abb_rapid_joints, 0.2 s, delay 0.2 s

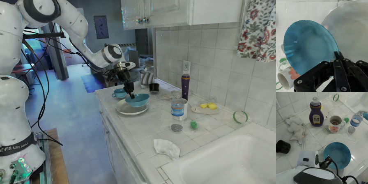R joints 34 26 -16 -111 -30 121 41, 575 80 93, 1 -56 -83, 5 83 -56, 3. Camera 165 -685 482, 47 80 -38, 85 -53 -7
MoveAbsJ [34.4,25.7,-16.2,-110.9,-29.6,121.3,41.4], vmax, fine, tool0;
g_MoveTo 2.5;

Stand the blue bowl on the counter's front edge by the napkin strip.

MoveAbsJ [30.3,17.0,-18.1,-121.7,-30.5,126.8,36.2], vmax, fine, tool0;
g_MoveTo 0.0;
